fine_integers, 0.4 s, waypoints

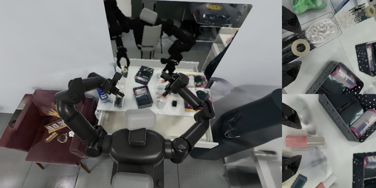R 539 -189 59, 12 32 -94, 94 -35 0, 64. L 471 194 100, 37 -21 -91, -50 -87 -1, 65. Camera -194 -28 1129, 55 3 -84, 7 -100 1
53906,-18950,5897,-23882,-16651,-4191,6373,47099,19359,9980,28681,-7640,6392,6474

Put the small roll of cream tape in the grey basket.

53895,-18953,5874,-23874,-16660,-4194,6340,47363,19093,7830,28671,-7668,6305,6383
